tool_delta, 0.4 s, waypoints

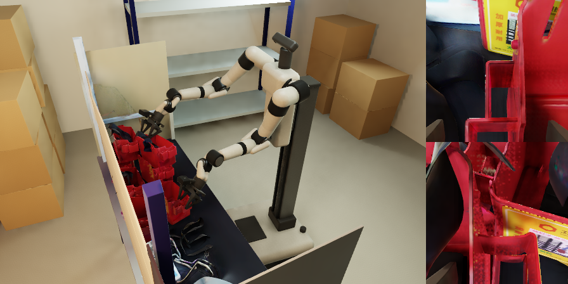R -347 888 1365, -53 66 -54, -71 1 71, 63. L -131 1009 997, -59 65 -48, -63 1 78, 58. Base. Camera 1124, 0 56 83, 100 0 0

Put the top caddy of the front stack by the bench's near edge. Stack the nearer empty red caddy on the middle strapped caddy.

R498497505501500499443 L500500505500501500442 B500500500
